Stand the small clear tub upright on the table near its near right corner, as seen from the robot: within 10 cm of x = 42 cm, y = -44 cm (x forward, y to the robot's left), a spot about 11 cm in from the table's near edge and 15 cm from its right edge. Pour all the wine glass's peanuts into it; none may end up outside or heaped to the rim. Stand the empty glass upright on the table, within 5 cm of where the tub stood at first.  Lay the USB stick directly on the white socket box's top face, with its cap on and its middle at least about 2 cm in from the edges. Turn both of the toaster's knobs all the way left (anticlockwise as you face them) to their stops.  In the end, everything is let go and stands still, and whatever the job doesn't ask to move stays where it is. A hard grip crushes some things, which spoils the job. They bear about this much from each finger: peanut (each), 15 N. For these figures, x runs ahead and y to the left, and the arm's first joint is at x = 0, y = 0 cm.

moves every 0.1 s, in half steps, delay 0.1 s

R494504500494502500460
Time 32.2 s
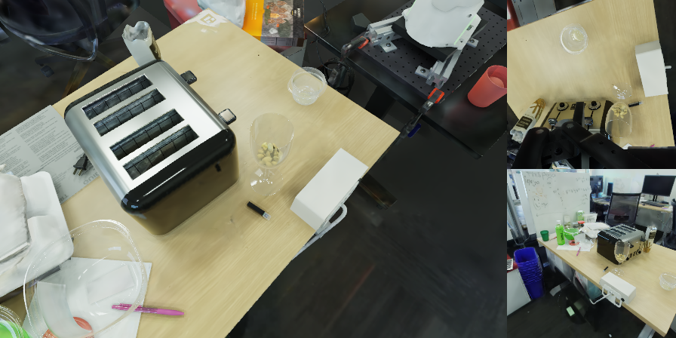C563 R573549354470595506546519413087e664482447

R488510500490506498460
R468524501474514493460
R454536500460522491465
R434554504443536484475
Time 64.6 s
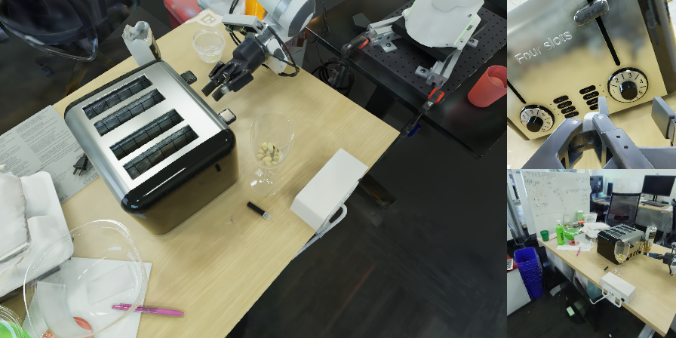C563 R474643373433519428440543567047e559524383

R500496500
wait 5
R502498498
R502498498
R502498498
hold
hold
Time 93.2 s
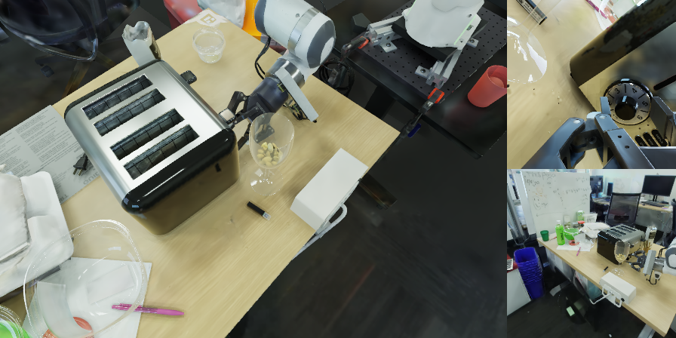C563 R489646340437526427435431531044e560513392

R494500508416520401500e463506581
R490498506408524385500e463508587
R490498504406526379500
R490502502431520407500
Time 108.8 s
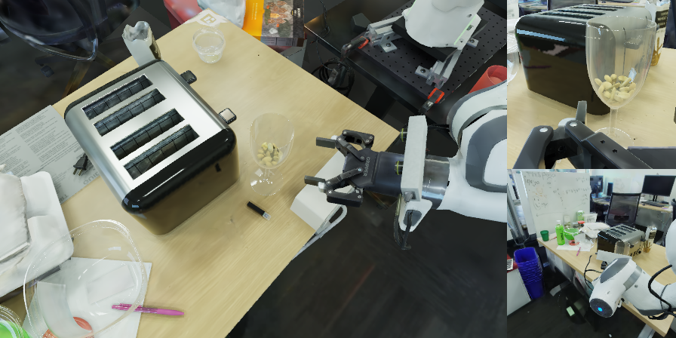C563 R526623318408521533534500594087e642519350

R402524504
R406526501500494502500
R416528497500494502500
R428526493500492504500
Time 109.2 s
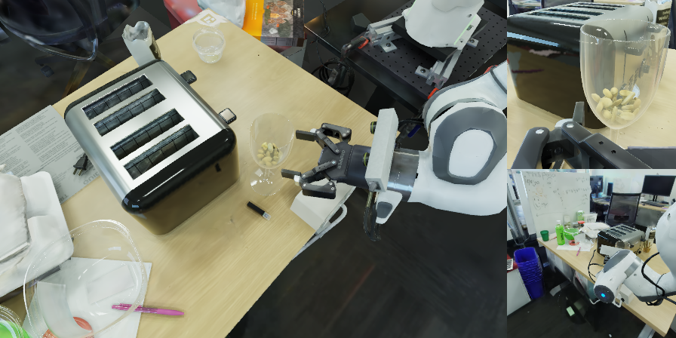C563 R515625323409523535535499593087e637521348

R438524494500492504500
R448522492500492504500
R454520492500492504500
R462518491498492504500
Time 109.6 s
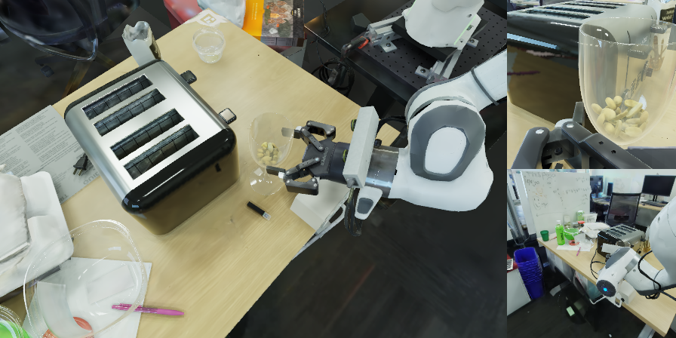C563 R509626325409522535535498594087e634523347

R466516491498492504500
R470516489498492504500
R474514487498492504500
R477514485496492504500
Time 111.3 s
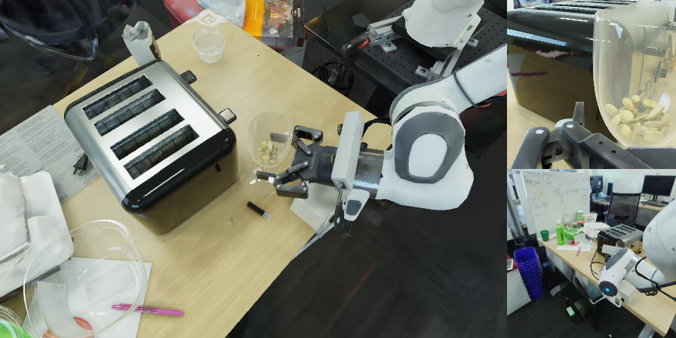C563 R505629323407521531531500595087e632527345

R502494504
R504494504
R504494502
R504496502
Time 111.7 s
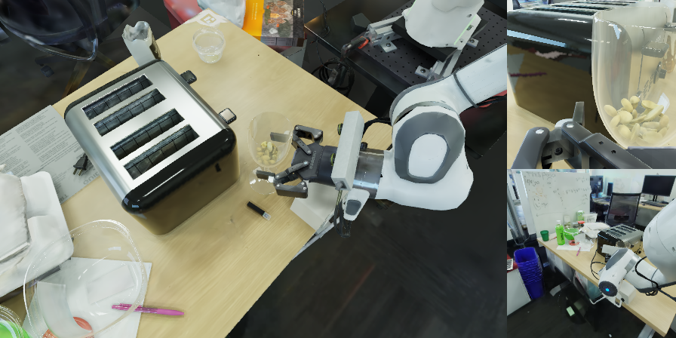C563 R505628323407520531532500595087e632527346

R502498502
R502500504
R502500504
R502500504
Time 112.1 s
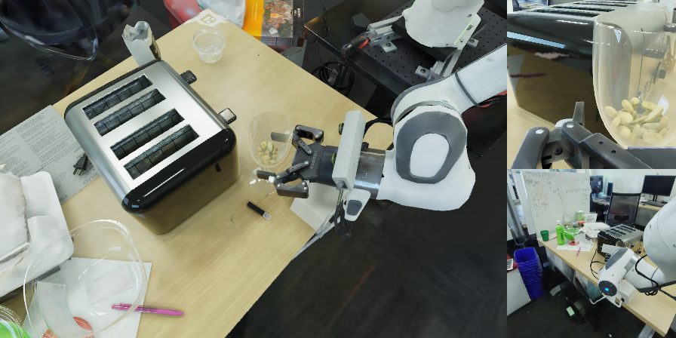C563 R505628323407521531532500595087e631526346

R502500504
R502500504
R502500504502500500477
R502500502502500500477
R502500500502500500480
R500498498500498500490
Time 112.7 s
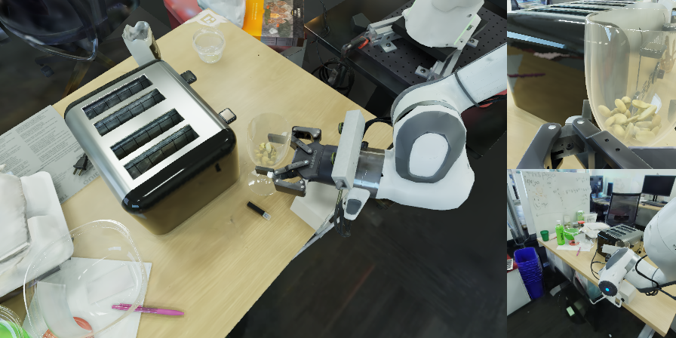C563 R505628324407521532532500595074e631526346

R500498498500498500490
R500498498500500500490
R502498500
R502500500
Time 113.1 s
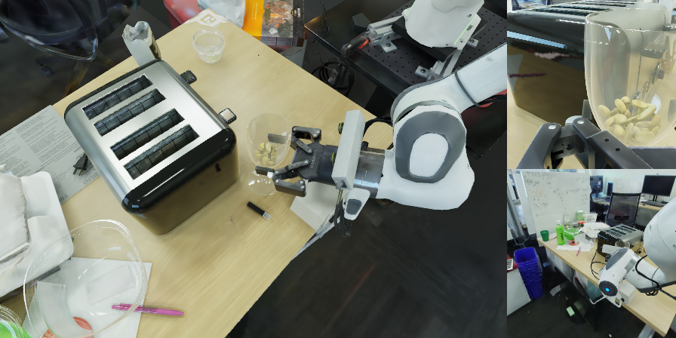C563 R505628324407521531532500595074e631526346

R500498500
R500498500
R502494500
R502488500
R504472498
R508456498
R514442497
R518434497
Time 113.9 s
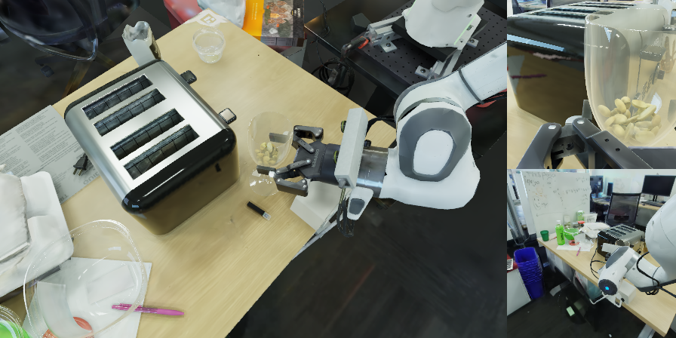C563 R506625323408521531532501595074e632523347

R518444497
R514456499
R508470502
R502480504
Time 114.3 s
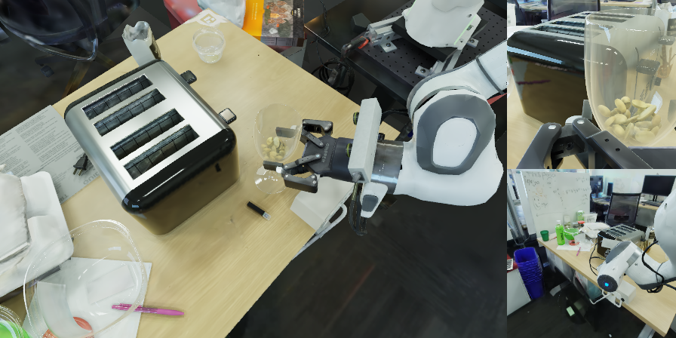C563 R509619322408522531532501595074e634518349

R498484504
R494486502
R494486500
R496486498
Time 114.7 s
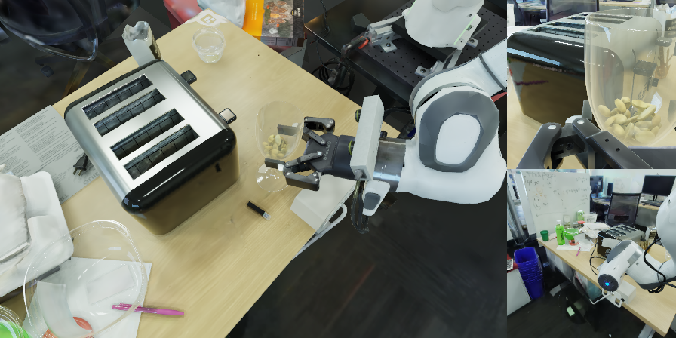C563 R509618323408522532533501594074e634517349

R498490498
R498496498
R500500500
hold
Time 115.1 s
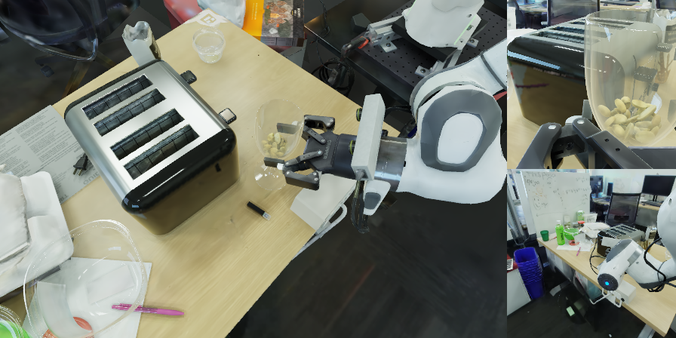C563 R509617322407521532532500595074e635517350

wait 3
R498500506
R497502514
R499502536498502498490
R500504554494504498490
R499504582492506496490
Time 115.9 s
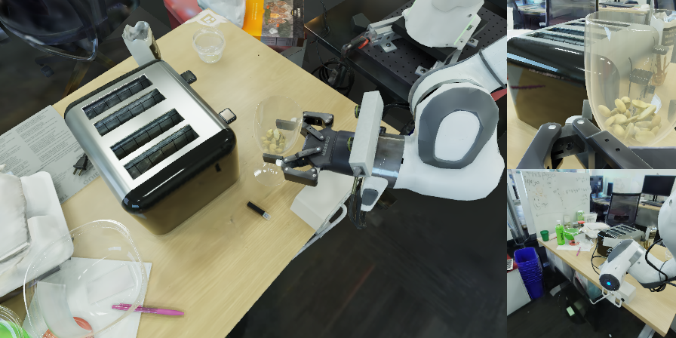C563 R508617327408519533533498594074e635517350

R500508602490506494490
R497508628494508492490
R497510644496510490490
R494510654501510486490e475454521
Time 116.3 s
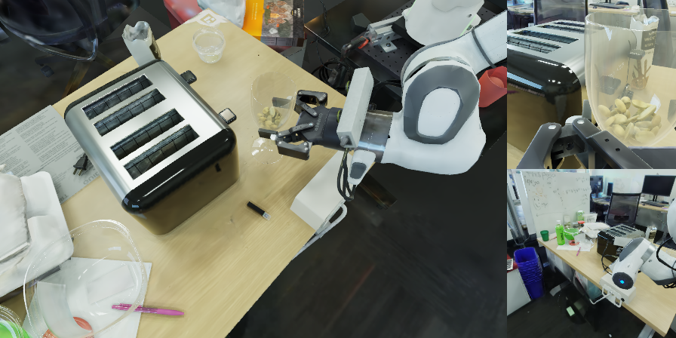C563 R506617344409520537537496593074e635514351

R492508656505508486490e467458519
R488510654511508484490
R482510653515508483490
R478512653521508481490
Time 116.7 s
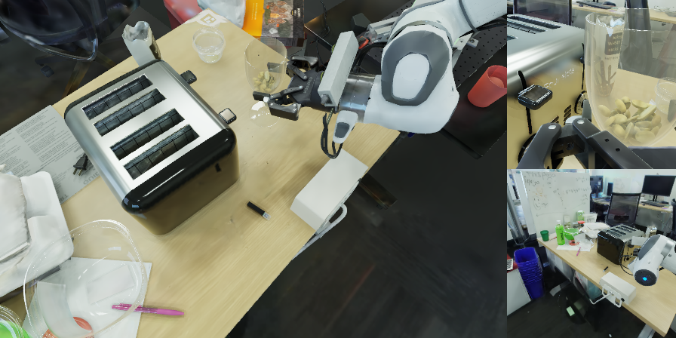C563 R504617367411520542539485591074e632511352

R476512651523508479490
R476512651525508479490e438494502
R474512651529508477490e434502500
R474514651531508477490
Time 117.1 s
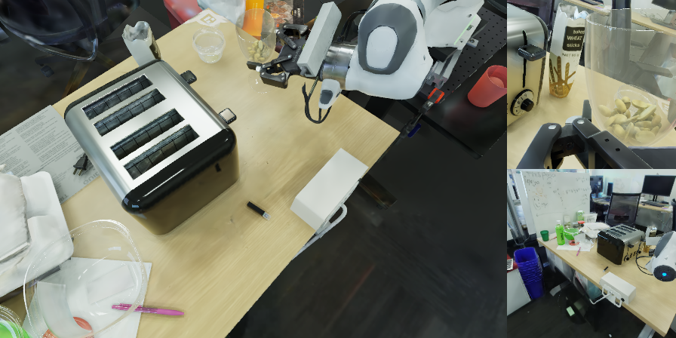C563 R501617391414521547540468586074e625511352

R474514653531508475490
R472514653533508475490
R472514653535508475490
R475514645533508477490e422542491
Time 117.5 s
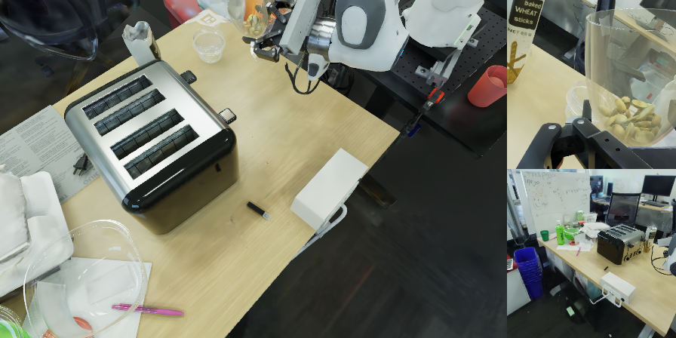C563 R498618413418521554538449577074e615513352

R477516635531506479490e422542495
R480516615525506481490
R482516597521506483490
R484514567515504487490
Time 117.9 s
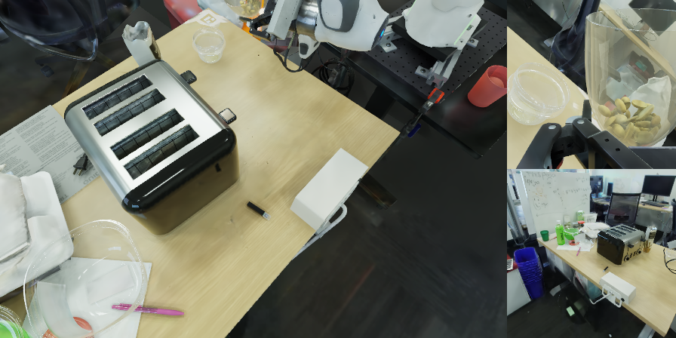C563 R496618432422520559535435568074e607516351

R484514545510504488490
R485514523506502492490
R486514511502502494490
R486512507
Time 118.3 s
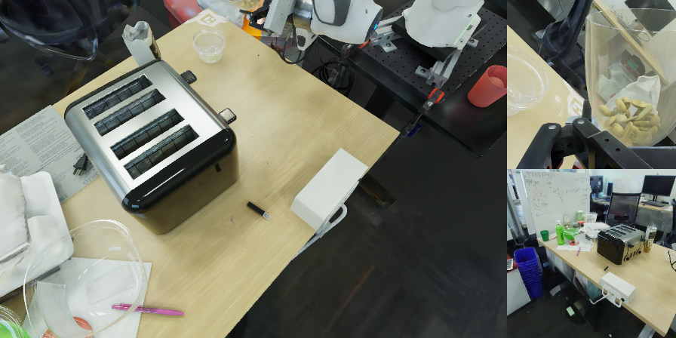C563 R496618437423519560533431564074e603518352

R486512505
R486512507
R486512507
R488508508
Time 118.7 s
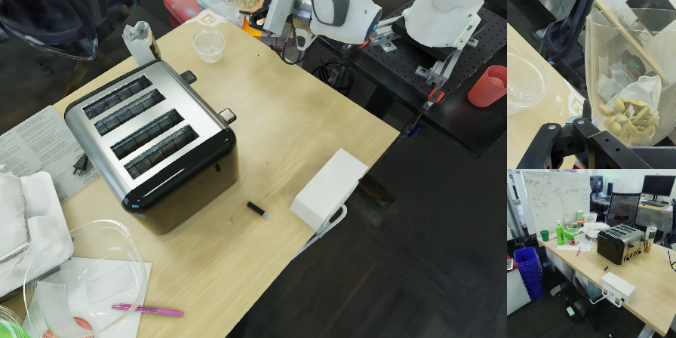C563 R496619437423520560532431564074e603519351

R490506508
R494502506
hold
hold
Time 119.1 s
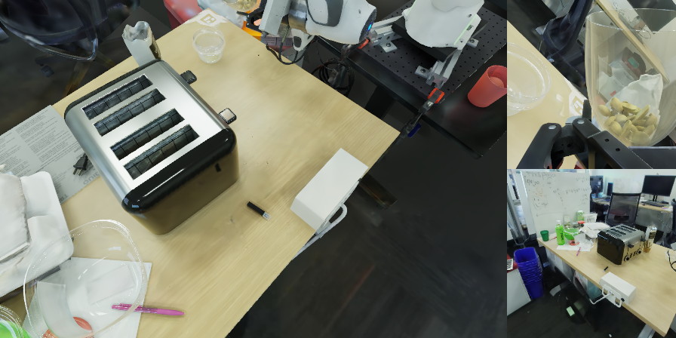C563 R494620438424521561532430564074e601521351

R502498498
R502498496
R498502504506498496490
R494508510512496490490
R481516521523494483490
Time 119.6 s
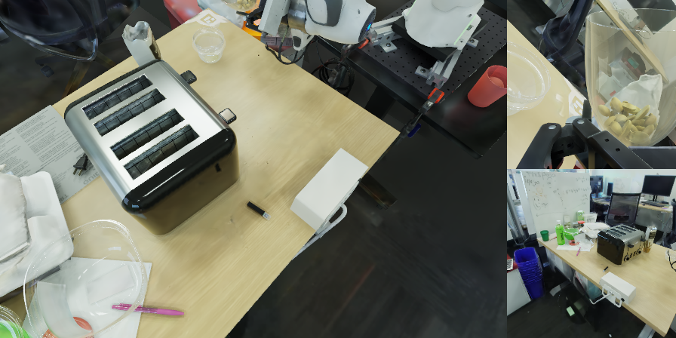C563 R494620438424521561530428563074e600522351

R471526533531492475490
R458530543539490467490
R450534546545488464490
R446532544549486462490
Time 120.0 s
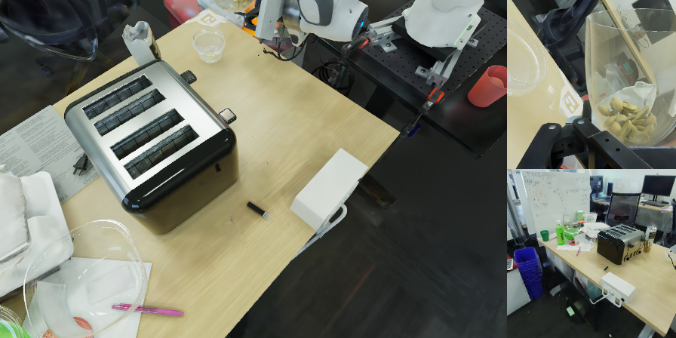C563 R490622443424521561516415550074e596527351

R445530538551486460490
R449522526551484460490e460556505
R451512518549484462490e470548505
R460504511545486464490
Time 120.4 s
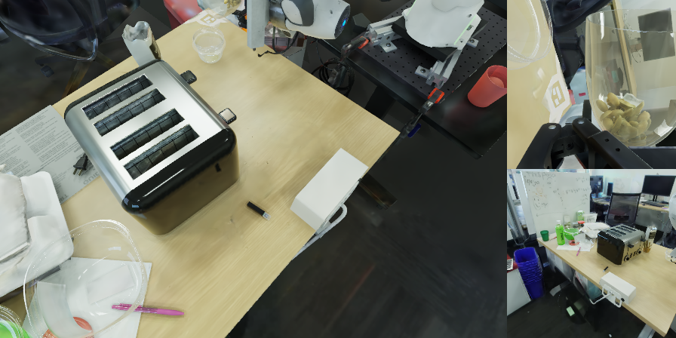C563 R482625449424521561495404527074e590534351

R466498505541488467490
R474496499535490471490
R480494493531490475490
R484496491527492479490
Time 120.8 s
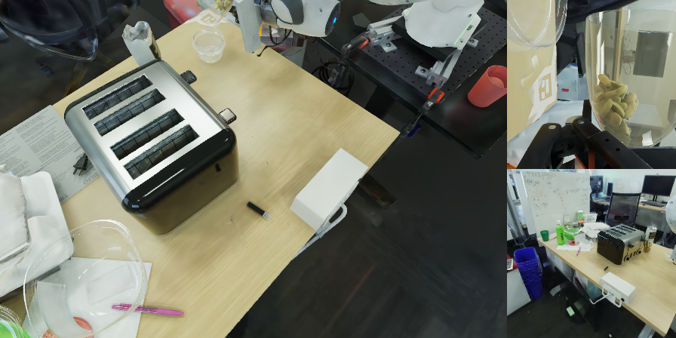C563 R478624449424521561479403508074e589538351

R488494490525492481490
R490494488521494485490
R492494488518494487490
R494494488516494489490
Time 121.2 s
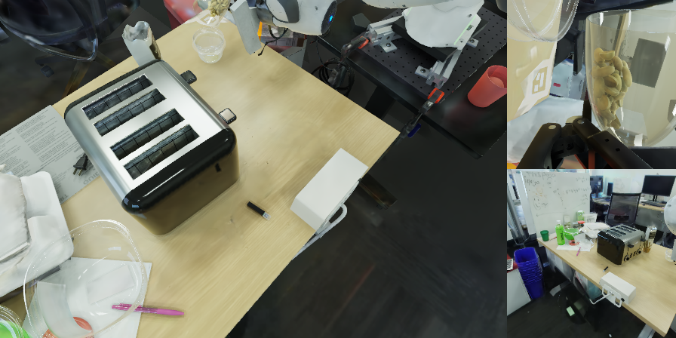C563 R476624449424522561470405497074e589540351

R494494490516494491490
R496492490516496491490
R496492490514496491490e510508494
R494492488514496491490e510506494
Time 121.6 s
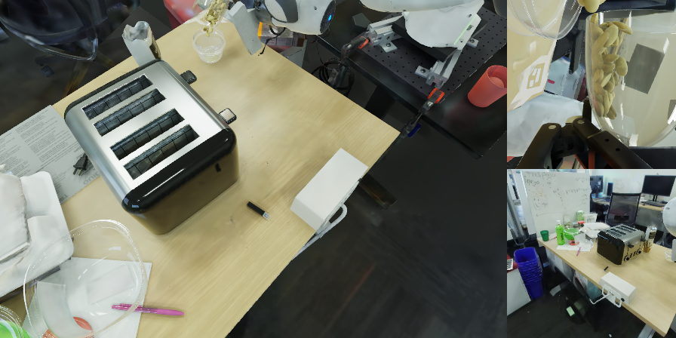C563 R475623448424522561464407489074e590542350

R494492488514496491490
R496494488514496491490
R496494488514498493490
R496494488514496491490
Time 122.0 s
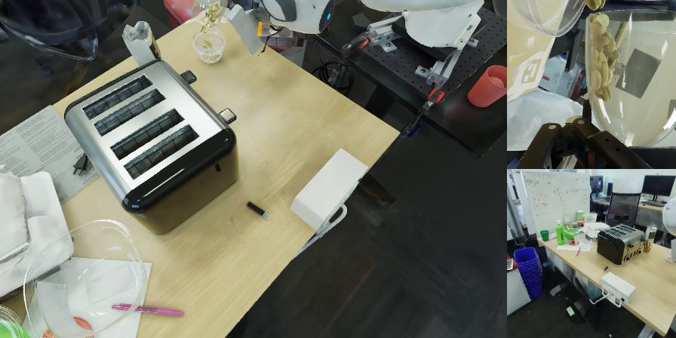C563 R474622447424522561460410482074e590542350

R494494488514496491490e510508494
R494492488516496489490
R493492486518496489490
R493492486518496489490
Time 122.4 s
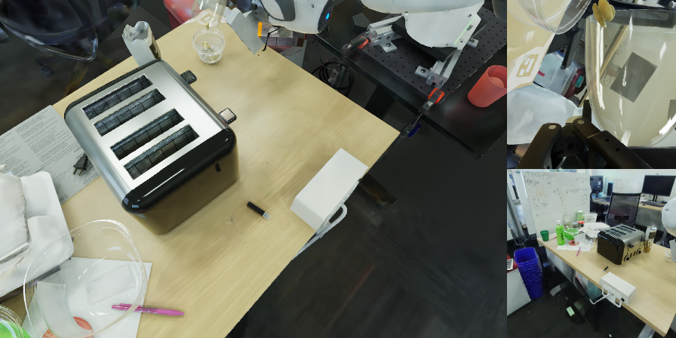C563 R473620446424522561455415474074e591543350

R493492484518494489490e510506494
R495494486516496491490e508502496
R496496488512498492490
R498496490508498494490
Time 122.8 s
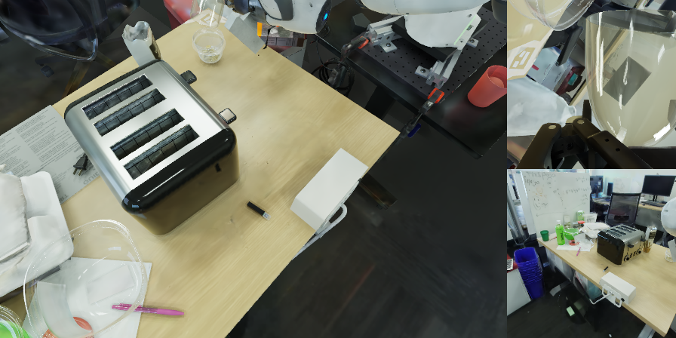C563 R472619444424521561450420466074e591543349

R500498492
R502500494
R504500494
R504500494
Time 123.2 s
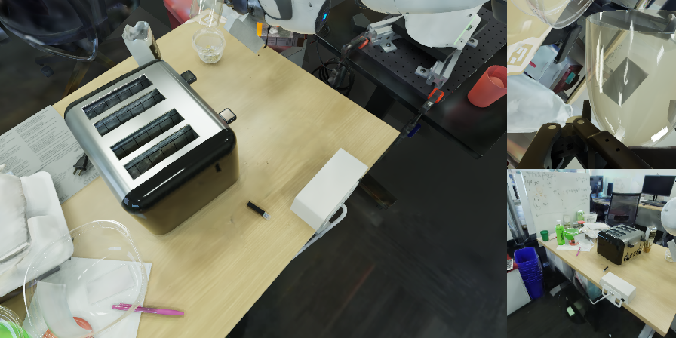C563 R471619444424521561450421464074e591543349

R504500494
R502500494
R504500498
hold
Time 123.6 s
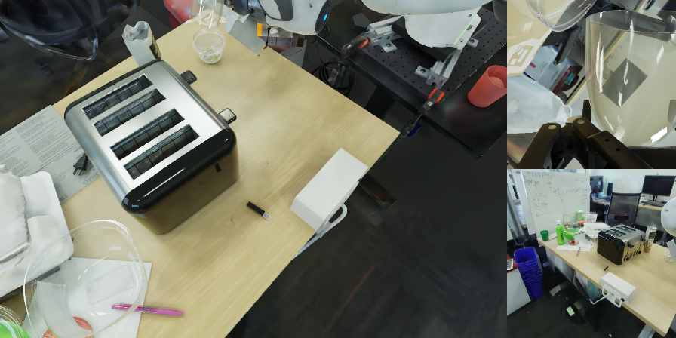C563 R471619443423521561449422464074e592543349

R504500502
R504500502
R504500502
R504500502
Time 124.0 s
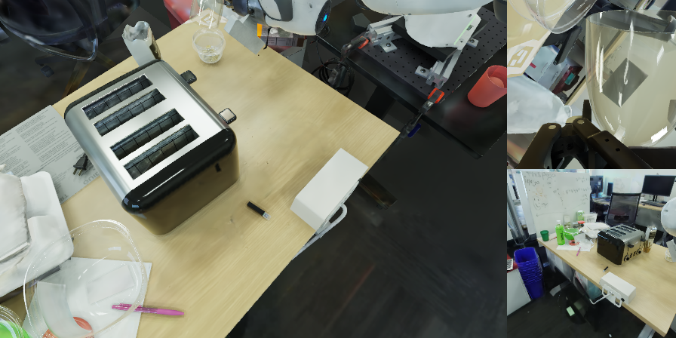C563 R471619443424521561450421464074e592543349

R504500502
hold
hold
hold
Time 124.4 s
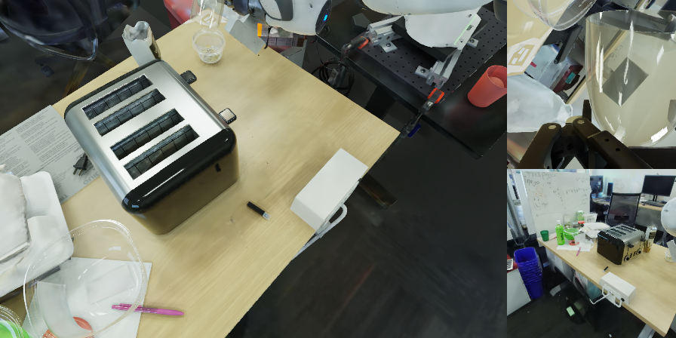C563 R472619443424521561449421464074e593543349

hold
R506498492494500506490
R512496488490502508490
R529492471473504519490
R546488456461504529490
R569484432441506540490
R587480415428506549490
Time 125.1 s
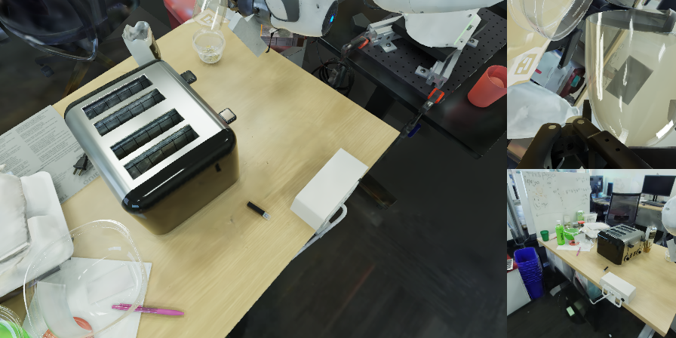C563 R476618438423522560457412477074e598538348

R602478404418506555490
R610476400412508559490e595342525
R616476402406508559490e593338541
R618476404404510557490
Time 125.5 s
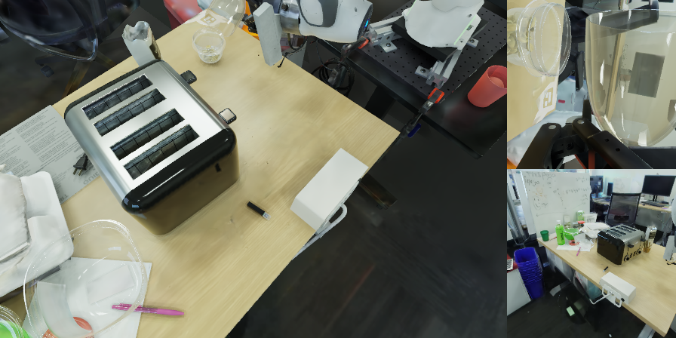C563 R490616424418523553483403516074e612524348

R618476406400510554490
R616476404400510554490
R616480404400510554490
R614480404400508554490e567382586
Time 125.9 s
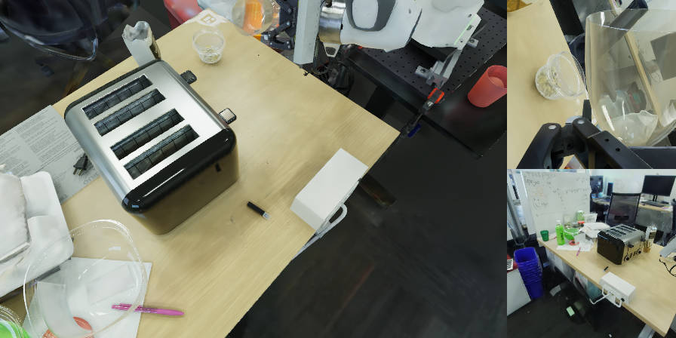C563 R507614409414525545508420559074e627508354

R612484404398508552490e557396586
R610488406396508552490
R599500414400508546490
R589510419406508543490
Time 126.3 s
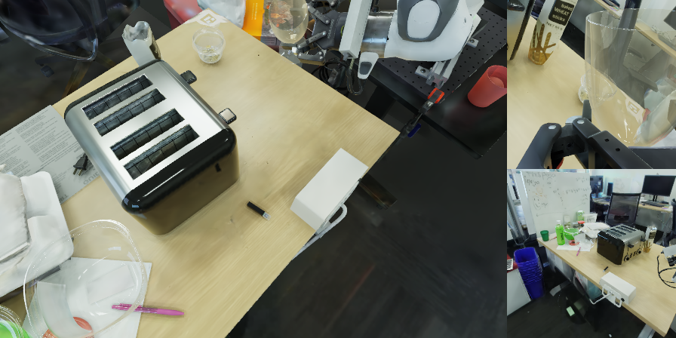C563 R524614395410524537526460588074e637498362

R564522438425506535490e522496509
R544530454439506530490e515520487
R519536473459504523490
R499542484473504517490
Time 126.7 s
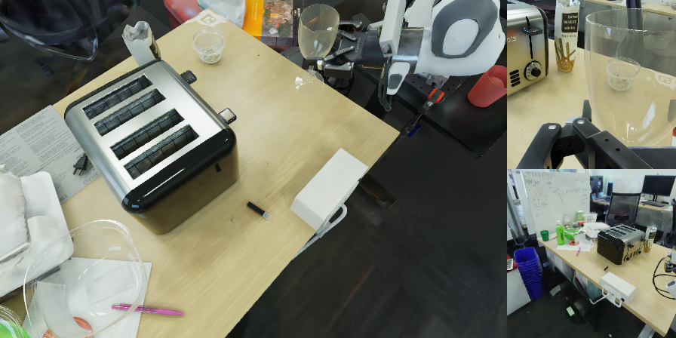C563 R535620387408524532531492595074e642497364

R482538489485502513490
R474536491489502514490
R474532491492502512490
R478532489492502510490
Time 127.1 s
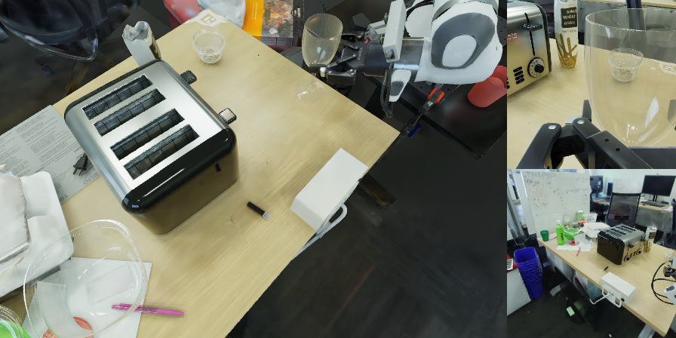C563 R536624387408523532532495595074e643501361

R480526489492500508490
R482520491492500508490
R484514491492500506490
R484512493492502506490e489520484
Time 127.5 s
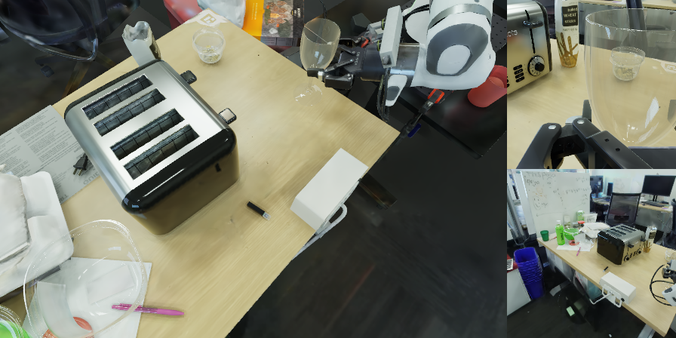C563 R535626387408522531531495595074e643505358

R484510491492502506490
R484510491492502506490
R486506493492500506490
R488504496496500506490
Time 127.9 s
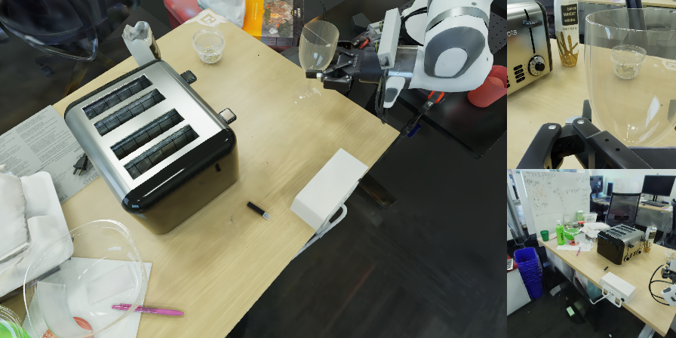C563 R534627386408522532533498595074e642506357

R494500498
R496498496
R500496498
R500496498
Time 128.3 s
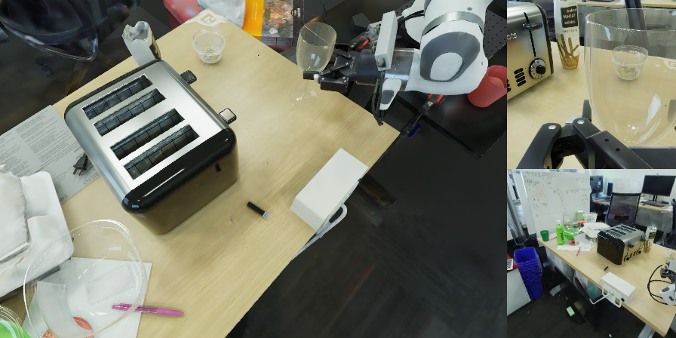C563 R533628386407521532532500595074e642508356

R502496498
R502496498
R502496498500498500514
R500496498500500500514
R502496500500500500514
